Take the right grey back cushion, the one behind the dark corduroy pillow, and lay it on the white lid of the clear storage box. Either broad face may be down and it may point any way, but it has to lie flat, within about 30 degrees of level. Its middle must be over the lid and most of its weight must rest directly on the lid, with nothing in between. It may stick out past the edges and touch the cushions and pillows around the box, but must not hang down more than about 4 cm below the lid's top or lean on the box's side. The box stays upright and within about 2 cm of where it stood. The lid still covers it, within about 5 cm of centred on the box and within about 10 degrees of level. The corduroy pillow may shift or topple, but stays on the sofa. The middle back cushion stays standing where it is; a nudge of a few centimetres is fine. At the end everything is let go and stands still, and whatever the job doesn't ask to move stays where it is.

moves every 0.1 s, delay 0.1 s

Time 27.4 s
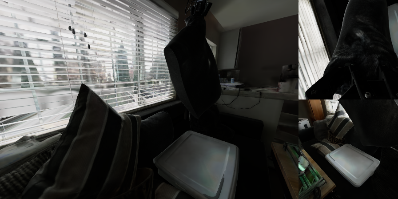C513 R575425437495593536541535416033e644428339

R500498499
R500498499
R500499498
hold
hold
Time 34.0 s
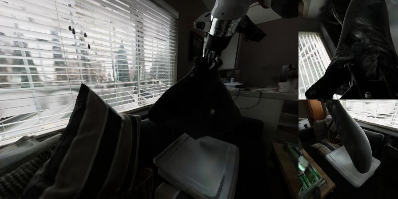C513 R569495380519564574497576435033e672427310

R522526466507506495490
R521528467507506495490
R520532464508506495490
R521528470507506495490
R521530470507506495490
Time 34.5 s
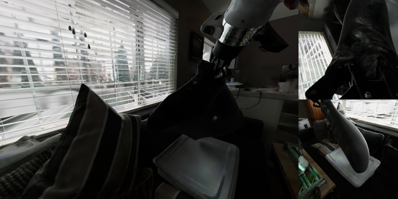C513 R567503367518558580498581442033e669426309

R521532470507507495490
R521535467508507495490
R522531474507507495490
R521534475507507495490
R521536475508508495490
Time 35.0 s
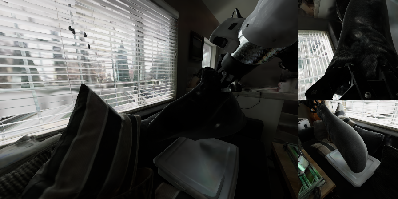C513 R566512355518550585499586449033e660426310

R521540473509508494490
R522535480507509494490
R522539483508509494490
R523543486509509494490
R525550486510509493490
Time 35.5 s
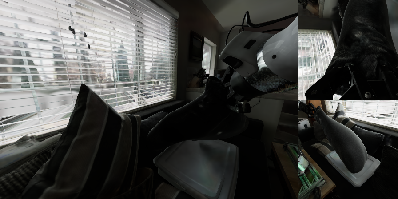C513 R564521345517543589498590457033e646427313

R527556490512509493490
R529562495513509492490
R531564501513510492490
R533565508513510492490
R535565512514510492490
